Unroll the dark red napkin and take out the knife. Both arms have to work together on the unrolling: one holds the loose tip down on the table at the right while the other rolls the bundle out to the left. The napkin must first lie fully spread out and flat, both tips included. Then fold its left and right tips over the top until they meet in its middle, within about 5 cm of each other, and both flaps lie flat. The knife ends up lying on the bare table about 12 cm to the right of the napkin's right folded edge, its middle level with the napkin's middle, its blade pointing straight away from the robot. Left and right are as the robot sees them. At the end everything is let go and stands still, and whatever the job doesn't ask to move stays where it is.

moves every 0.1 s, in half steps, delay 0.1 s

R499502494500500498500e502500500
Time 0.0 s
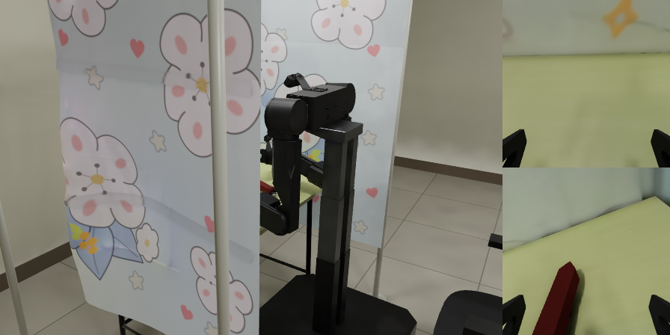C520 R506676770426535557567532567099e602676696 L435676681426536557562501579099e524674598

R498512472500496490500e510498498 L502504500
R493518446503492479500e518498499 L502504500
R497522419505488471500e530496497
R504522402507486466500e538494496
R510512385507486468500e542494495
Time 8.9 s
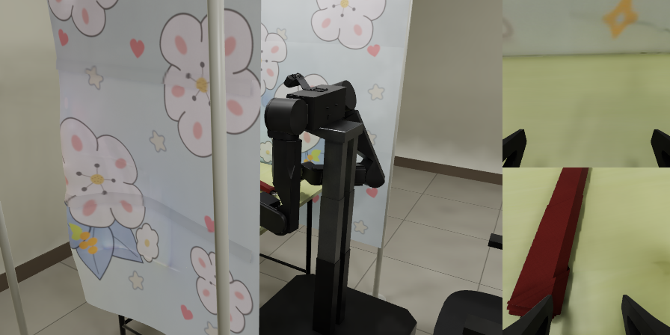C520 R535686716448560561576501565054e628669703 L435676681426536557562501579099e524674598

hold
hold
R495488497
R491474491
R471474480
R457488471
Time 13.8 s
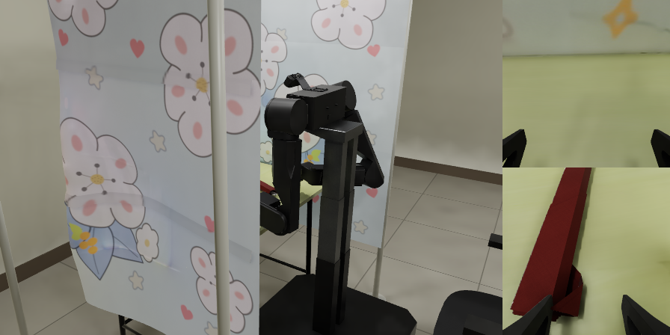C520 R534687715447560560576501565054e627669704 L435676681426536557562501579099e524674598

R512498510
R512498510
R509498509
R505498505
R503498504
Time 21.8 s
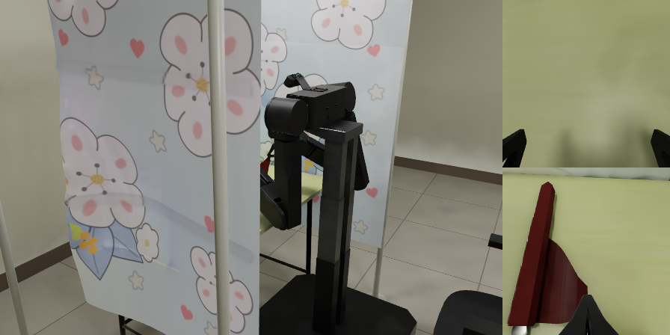C520 R522658731434560545556500583000e618671713 L459678684437574522555523581099e526676612

R497500494e498498512
R503500504e498502486
R497500496e498498512
R503500506e498502488
R497500496e498498514
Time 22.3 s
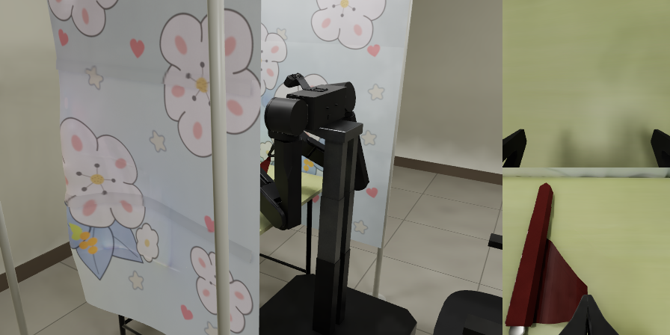C520 R522658730434560544555499584000e618671712 L459678684437574522555523581099e526676612

R503500504e500502486
R497502494e498498512
R503500506e498502486
R497500494e498498512
R503500506e500502486
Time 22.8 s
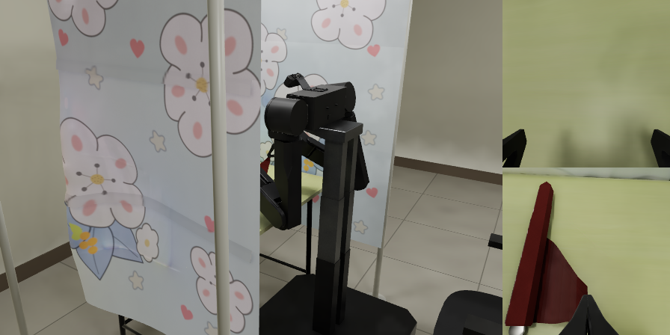C520 R522658731434560545557501582000e618671713 L459678684437574522555523581099e526676612

R497502494e498498512
R503500506e500502488
R497500496e498498514
R503500506e500502486
R497502494e498498512
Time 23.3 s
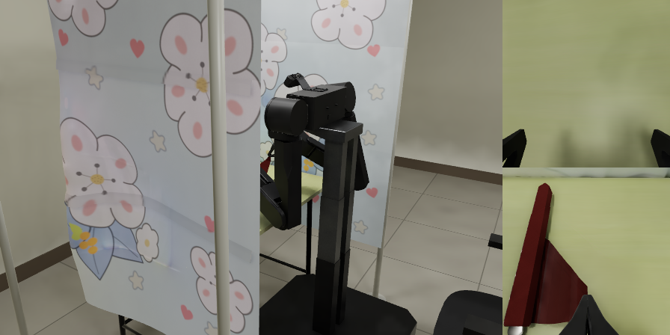C520 R522658730434560544555499584000e618671713 L459678684437574522555523581099e526676612

R503500504e500502486
R497502494e498498512
R503500506e498502488
R497500496e498498514
R503500506e500502488
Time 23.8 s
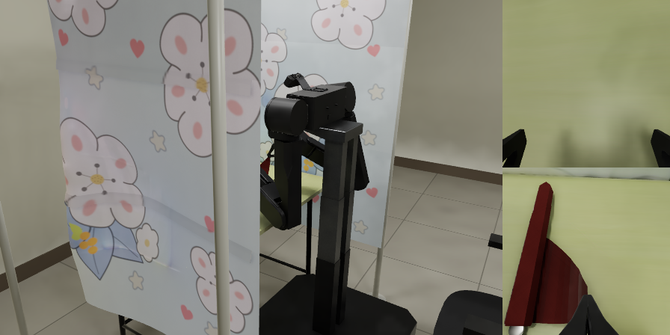C520 R522658731434560545556500583000e618671713 L459678684437574522555523581099e526676612

R497502494e498498512
R503500506e500502486
R497500494e498498512
R503500506e500502486
R497502494e498498512
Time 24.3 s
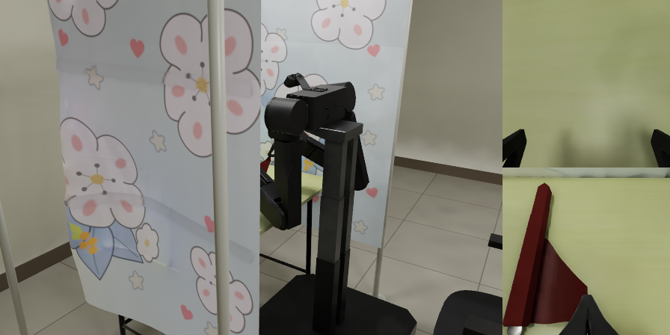C520 R522658730434560544555499584000e618671712 L459678684437574522555523581099e526676612

R503500506e500502488
R497500494e498498514
R503500506e500502486
R497502494e498498512
R503500506e500502486
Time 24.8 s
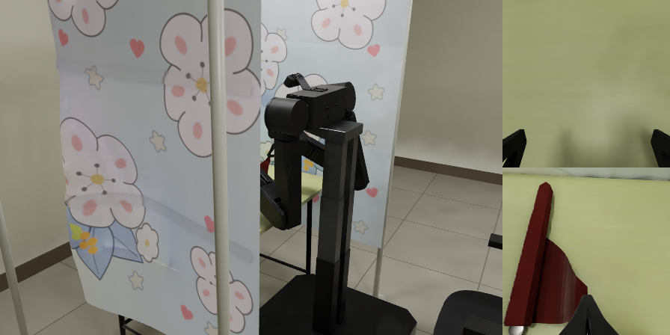C520 R522658731434560545556500583000e618671713 L459678684437574522555523581099e526676612

R497500494e498498514
R503498506e500502488
R497500496e498498512
R503500506e500502486
R497500496e498498512
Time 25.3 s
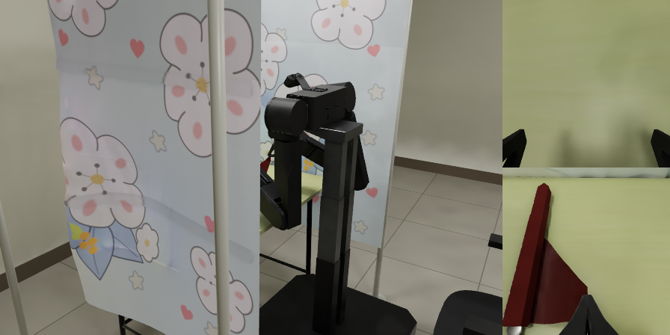C520 R522658730434560544555499584000e618671713 L459678684437574522555523581099e526676612

R503500504e500502486
R497500494e498498512
R503500504
R497500496
hold
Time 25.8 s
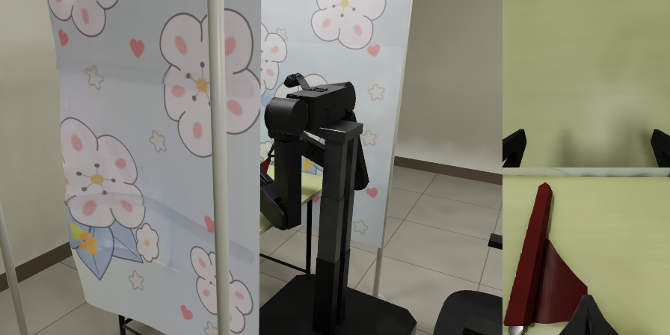C520 R522658730434561544556501583000e618671713 L459678684437574522555523581099e526676612

hold
hold
hold
hold
hold
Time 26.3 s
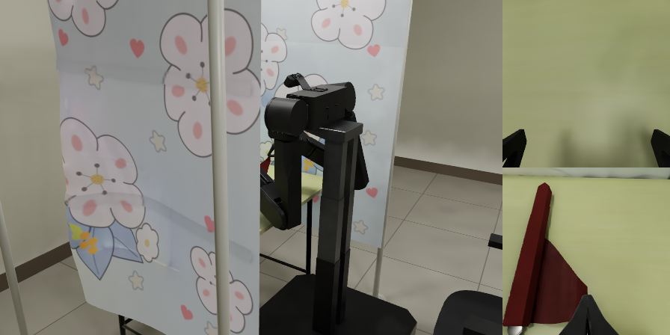C520 R522658731434560544556500583000e619671714 L459678684437574522555523581099e526676612

hold
R510524515502502500500 L515502516
R521548529502504500500 L529504532
R532570535501506494500 L542510544
R534580535499506492500 L541516540
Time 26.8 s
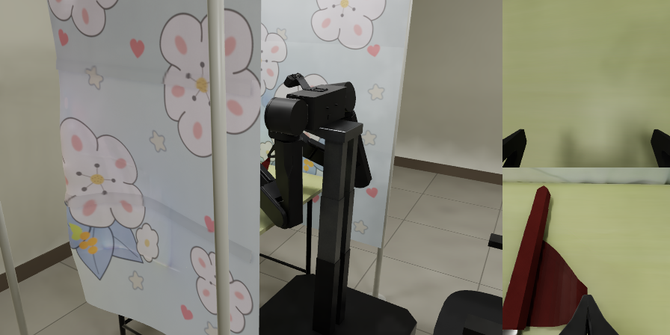C520 R523663735433557546557500582000e624668717 L463676689436573523554523581099e528676616

R530578534499504494500 L540522534497500494500
R534580537501504492500 L545522537497502494500e511500520
R526556524499502492500 L530522524495502495500e497500507
R524558521499502492500 L530524524493502497500
R520566521 L536520533
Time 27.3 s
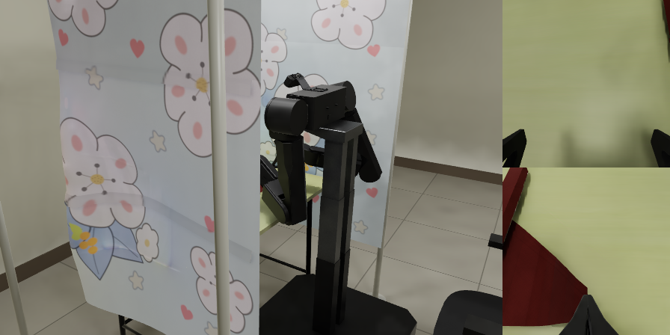C520 R527676741432557546557501582000e634663719 L470678695436574521553523581099e532676622

R528584526499504492500 L550520549
R526582520499504492500 L557524552e515498528
R520574513499502494500 L553530542e505498519
R517566507499502494500 L547528541494504499500
R517544505499502494500 L526518526
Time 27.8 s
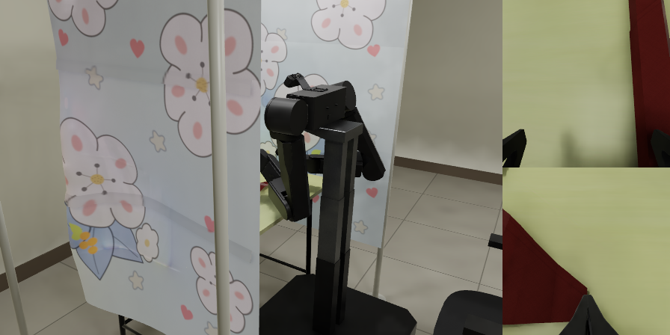C520 R529690745432556547557499582000e637661720 L481680707436574521554523581099e535676628

R516530501497502494500 L524514522
R518530501495504493500 L519516517e485500506
R518530501495504493500 L526516520e481500507
R518528499495502493500 L517512519496506501500
R518528499496502490500 L512516510
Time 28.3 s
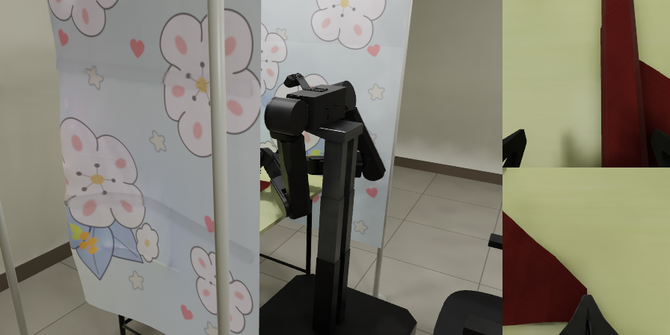C520 R528690745432556547557500582000e637661720 L487680713437574523555521581099e535675633

R518528501496504490500 L511518506
R518528499497502492500 L511518508
R516530497497502492500 L514514510e487500506
R518530499497502492500 L516512512e485500506
R518528499497502492500 L506510509
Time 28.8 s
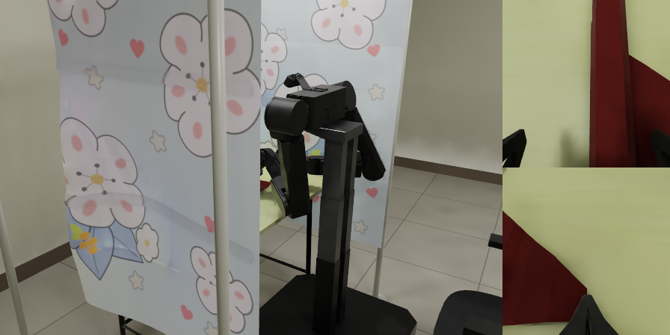C520 R528690745432556547557500582000e637661720 L489681715437574523555521581099e534675634

R518530499496502490500 L500514498
R518530499496502490500 L501514496
R518528499497502492500 L499512496
R518528499497502492500 L501512496
R518528499497502492500 L501512496
R518528499497502492500 L499510496
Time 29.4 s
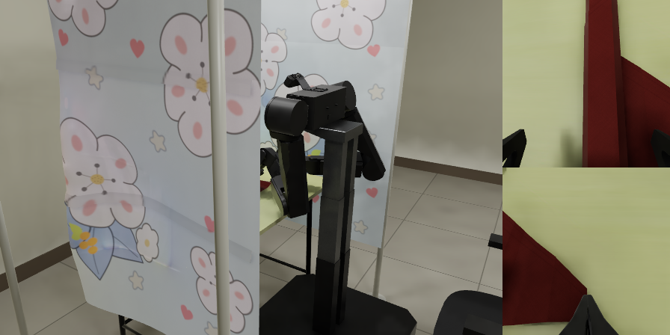C520 R528690745432556547557500582000e637661720 L490682716437574523555522581099e533675634

R518530499496502490500 L499508496
R518528499496502490500 L499506496
R518528499497502492500 L500504498
R518528499497502492500
R518530499497502492500
R518528499497502492500 L504506497
R518528499496502490500 L505510495
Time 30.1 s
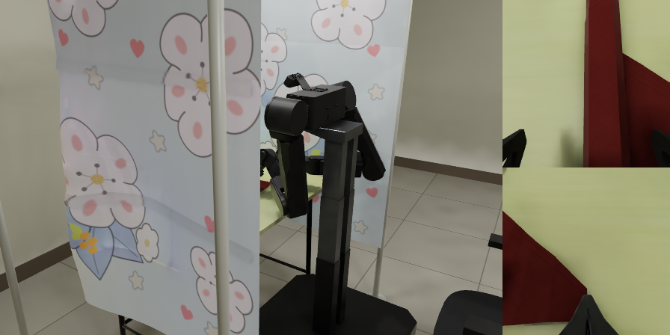C520 R528690745432556547557500582000e637661720 L489683715437574522555522581099e533675634

R518528499496502490500 L509514492
R518528499497502492500 L511516492
R518528499497502492500 L509514494
R518528499497502492500 L511520494e491502491
R518528499497502492500 L511524492e488502490
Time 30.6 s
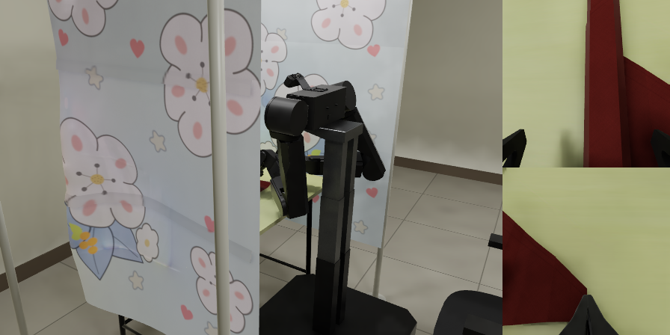C520 R528690745432556547557500582000e637661720 L490683715436573523554522581099e532675633

R518530499497502492500 L503520495
R518528499497502492500 L504516499
R518530499496502490500 L504516501
R518528499496502490500 L506516499
R518528499497502492500 L506516499
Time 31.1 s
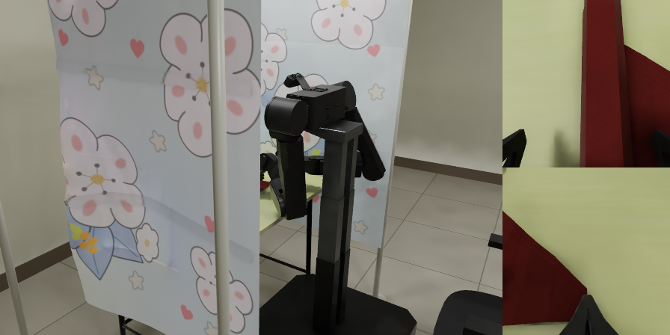C520 R528690745432556547557500582000e637661720 L490687715436574522555523581099e531675632

R518528499497502492500 L504518497e487500496
R518528499497502492500 L504516497e483500497
R518530499497502492500 L502518498
R518530499497502492500 L500512502
R518528499496502490500 L501508504
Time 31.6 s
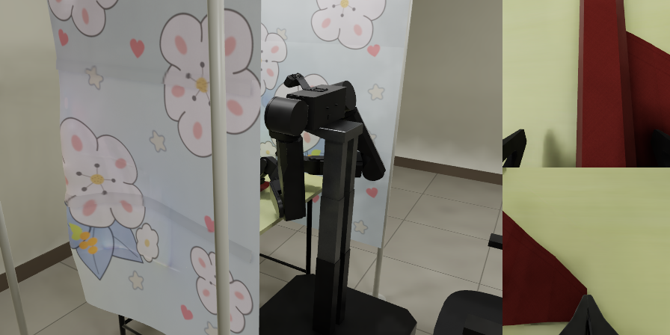C520 R528690745432556547557500582000e637661720 L491692714437574522555523580099e529676631

R518528499496504490500 L501510504
R518528499497502492500 L500514502e484500501
R518530497495502493500 L502514502e480500501
R518530497497502492500 L500500500500500500500
R518530499497502492500 L500500500500500500500
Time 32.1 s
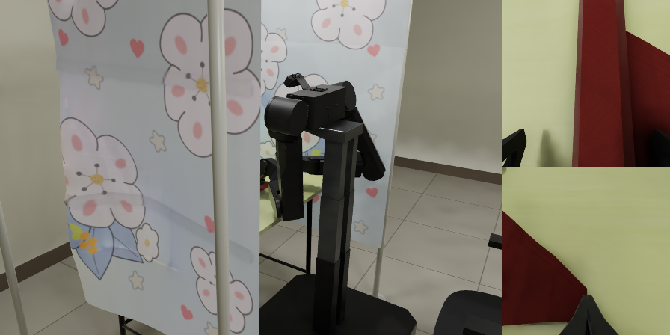C520 R528690745432556547557500582000e637661720 L491692714436574523554522581099e527676630

R518530499496502490500
R518528499496502490500
R518528497497502492500 L489500484
R518528499497502492500 L478500465496500499500
R518528497497502492500 L471500456
R518528497497502492500 L474500462
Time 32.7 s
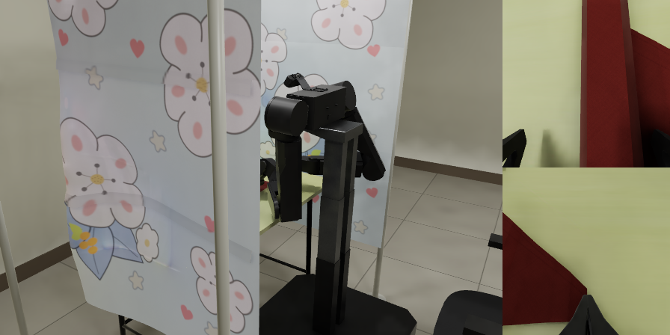C520 R528690745432556547557500582000e637661720 L488692710437574522555523580100e525676627

R518530499496502490500 L476488467
R518530499496502490500 L479476469
R518528499496502490500 L467462457
R518530499497504492500 L456458440
R518528499497504492500 L444478426503496504500e500502435
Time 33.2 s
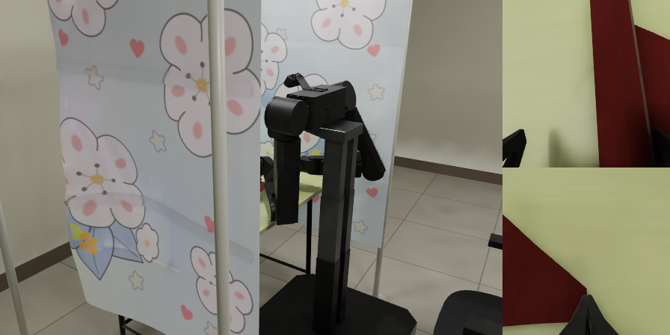C520 R528690745432556547556500583000e637661720 L484687702438575521556524580100e521676621

R518528499497504492500 L449494433e512500435
R518528497497502492500 L471508436503494495500
R518528497497502492500 L492492465
R518528499497502492500 L503468491
R518528497497502492500 L525478528e549506539
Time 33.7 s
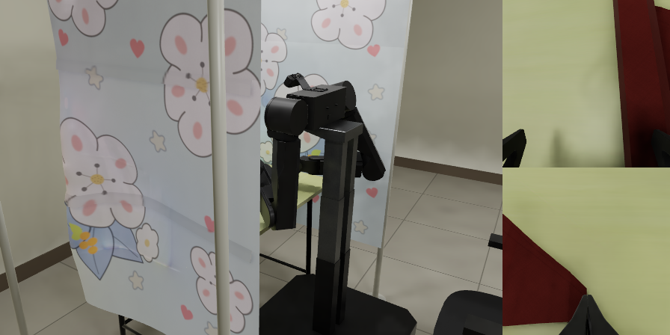C520 R528690745432556547557500582000e637661720 L475685692437575520555525580100e521676613

R518528499497502492500 L539494556506500499500e566508556
R518528497497502492500 L547512553505498493500
R518526499497502492500 L529538520497498494500
R518526499497502492500 L514546500
R516526499497502492500 L514550498
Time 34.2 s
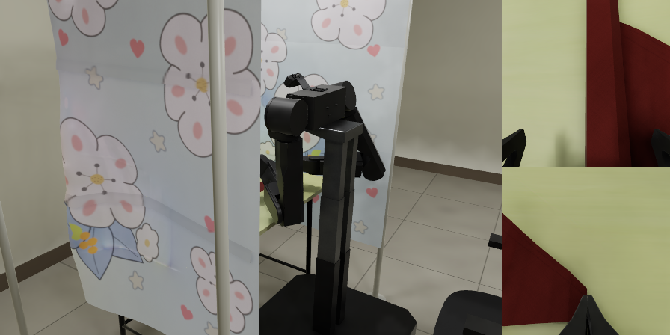C520 R528690745432556547557500582000e637661720 L479685702435572523554523581100e527676620

R518526499497502492500 L514548498
R518526499497502492500 L502536477
R518526499497502492500 L489522457
R518526499497502492500 L480510451
R518528499497502492500 L476500453
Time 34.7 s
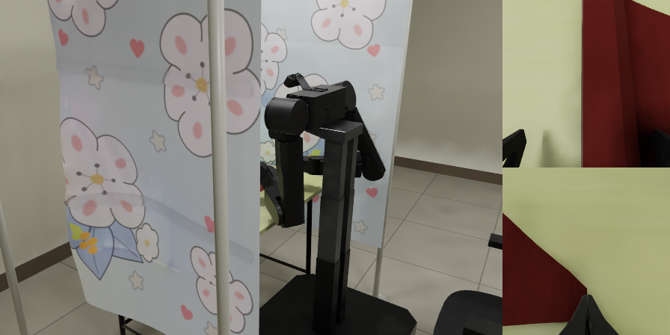C520 R528690745432556547557500582000e637661720 L477692697436574522555524580100e526676616

R518526499497504492500 L487486468e489498469
R518528499497504492500 L486478464
R518528499497502492500 L472468452
R518528497496502490500 L460466438
R518526499496504490500 L452482429
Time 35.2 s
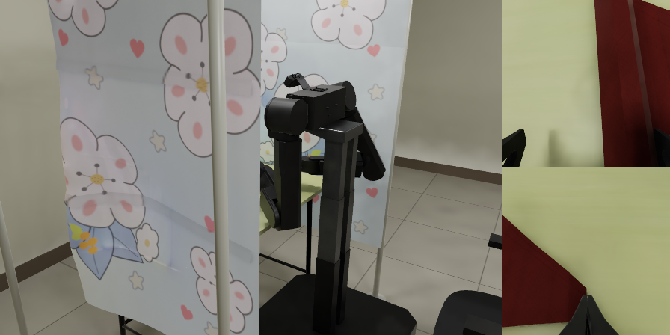C520 R528690745432556547557500582000e637661719 L473687690437575521555524580100e523676609

R516526499495504493500 L455494434e505492441
R516526497495502493500 L468506440e518494450
R516526499497502492500 L495490466
R516526499497502492500 L509468494
R516526499497502492500 L530476525
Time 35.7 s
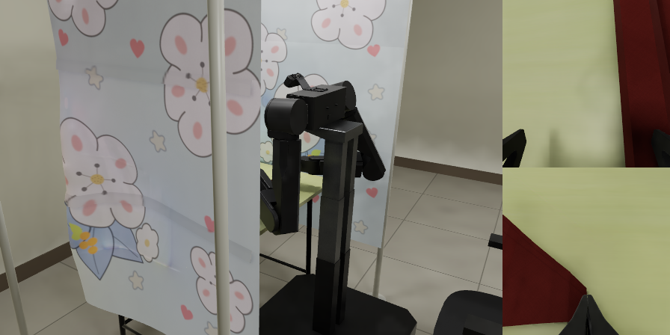C520 R528690745432556547557500582000e637661719 L467686680437575520554525580100e522675602

R516526499497502492500 L550494545506500501500e562512545
R516526499497502492500 L563510555505502495500e571512549
R516526499497502492500 L545532527503500491500
R516526499497502492500 L523544504
R516526499497502492500 L511548494
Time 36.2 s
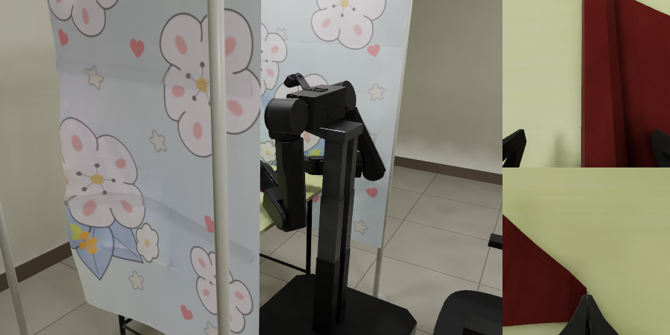C520 R528690745432556547557500582000e637661719 L474685689435572524554522581100e528676608

R516526499497502492500 L511548494495500495500
R516526499497502492500 L498534474
R516526499497502492500 L485522456
R516526499497502492500 L475508445
R516526499497502492500 L480500453
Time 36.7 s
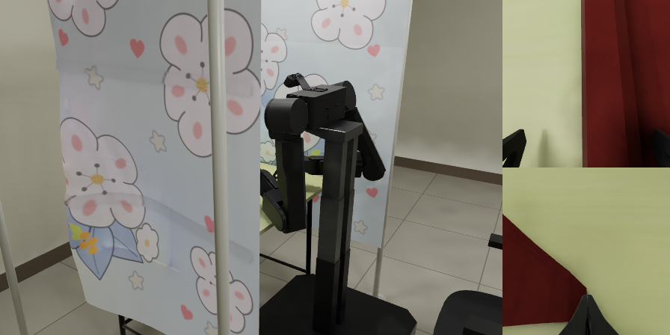C520 R528690745432556547557500582000e637661719 L471692684436574522555523580100e528675604

R516526499497502492500 L488488465
R516526499497502492500 L486480462
R516526499497502492500 L474472450
R516526499497504492500 L463468435500494502500e495490456
R516526499497504492500 L458484430498494502500e498488450
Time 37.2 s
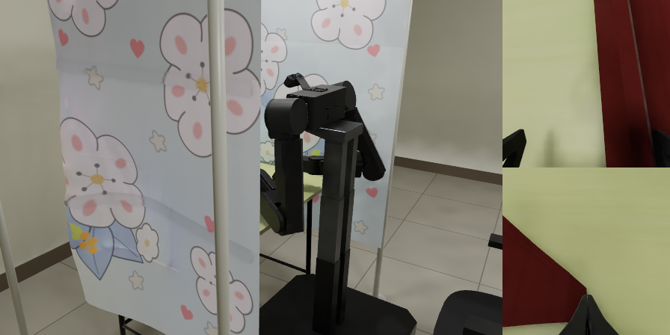C520 R528690745432556547557500582000e637661719 L466687677437574523556523580100e525674597

R516526499497502492500 L475498443
R516526499497502492500 L483506458
R516526499497504492500 L486504464
R516526499497504492500 L491504469
R516526499497502492500 L504486485
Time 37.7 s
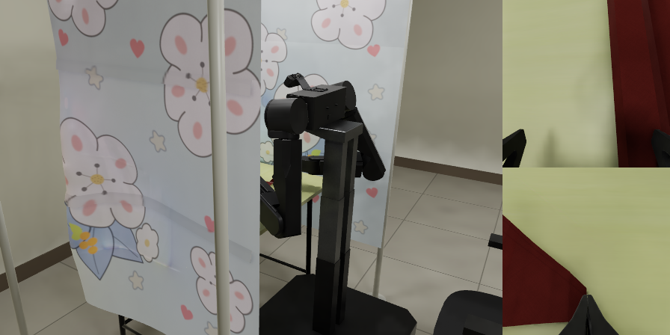C520 R528690745432556547557500582000e637661719 L461687668436574522555523581100e522672590

R516526499497502492500 L512468498
R516526499497504492500 L511468506
R516526499497504492500 L505478507505500503500
R516526499497502492500 L505492503
R516526499497502492500 L507494503
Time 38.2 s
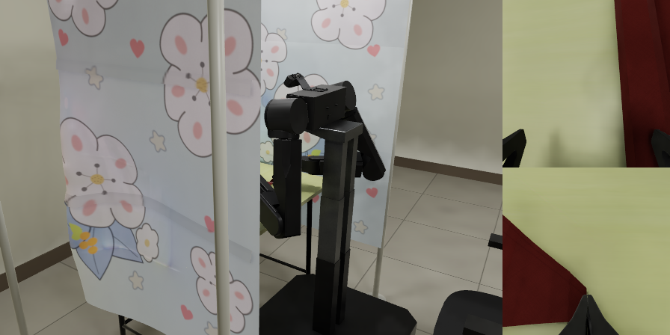C520 R528690745432556547557500582000e637661719 L461684667437575520554524581100e522672589

R516526499497502492500 L507494503
R516526499497504492500 L505494503
R516526499497504492500 L505494505
R516526499497502492500 L503496504
R516526499497502492500
R516526499497502492500
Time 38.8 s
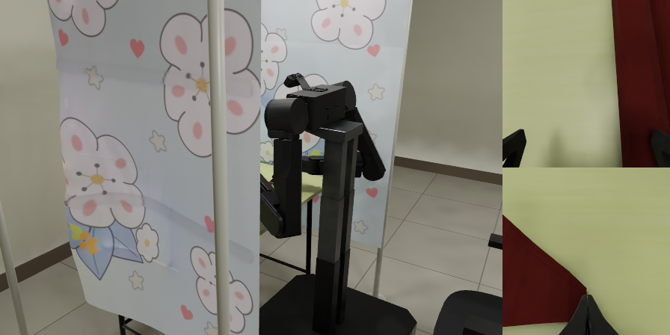C520 R528690745432556547557500582000e637661719 L462684668437574521554523581100e524672591

R516526499497502492500
R516526499497504492500 L523508519
R516526499497504492500 L545514537
R516526499497502492500 L553524542501502494500
R516526499497502492500 L533538517499502494500
R516526499497502492500 L514548498
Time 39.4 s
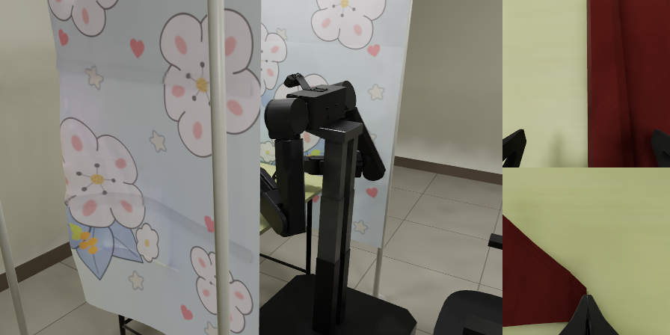C520 R528690745432556547557500582000e637661719 L468683675435572524554521581100e527674595

R516526499497504492500 L509554492493500495500e526500496
R516526499497504492500 L509554492493500495500e524500498
R516526499497502492500 L496540474495498495500
R516526499497502492500 L480530453495498495500
R516526499497502492500 L476518449494498499500
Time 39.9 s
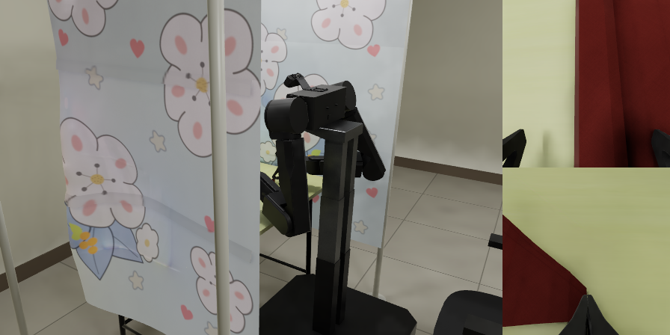C520 R528690745432556547557500582000e637661719 L468690674437573525555520581100e530674594

R516526499497502492500 L481512456494498501500
R516526499497504492500 L492508473
R516526499497504492500 L489508469
R516526499497502492500 L486504466
R516526499497502492500 L486500466494498499500
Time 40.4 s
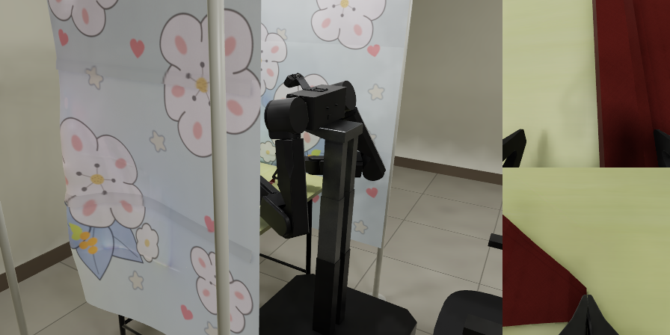C520 R528690745432556547557500582000e637661719 L465690670437573525556521580100e528672589

R516526499497504492500 L484496464494498499500
R516526499497504492500 L482494464496496501500
R516526499497502492500 L477494459494496501500
R516526499497502492500 L475496455494496501500
R516526499497502492500 L474496452494496501500
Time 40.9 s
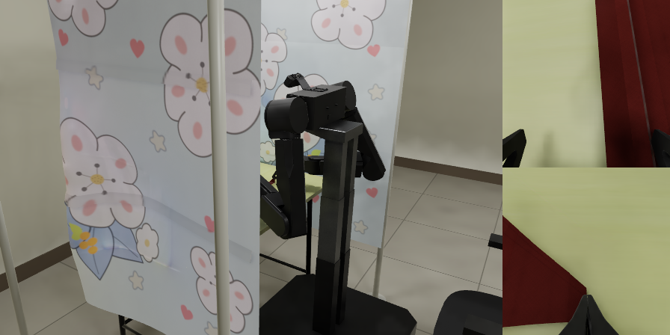C520 R528690745432556547557500582000e637661719 L463686666437573526557520580100e526670585

R516526499497504492500 L474500450492496501500
R516526499497504492500 L465512437492496499500
R516526499497502492500 L460524425493498497500
R516526499497502492500 L467522434492496499500
R516526499497502492500 L490502465492496499500
